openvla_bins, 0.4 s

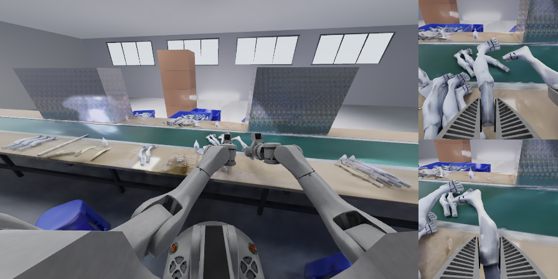R 250 67 865, -3 4 100, 100 -1 3, 34. L 108 73 854, 10 5 99, 99 6 -10, 22. Base. Camera 583, 0 -89 -46

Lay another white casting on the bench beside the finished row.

128 128 128 128 128 128 0 128 128 128 128 128 128 0 126 112 123
